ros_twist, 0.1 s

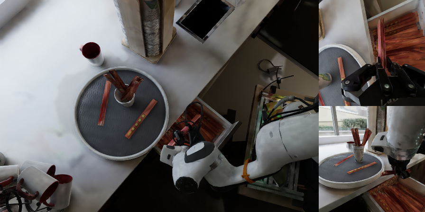R 455 113 76, 10 -55 -83, -71 55 -45, 14. Camera 524 262 1131, 6 -23 -97, -97 -26 0

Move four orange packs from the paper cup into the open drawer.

twist: {linear: {x: -0.045, y: -0.022, z: -0.122}, angular: {x: -0.15, y: 0.27, z: 0.18}}
gripper: {position: 0.000}
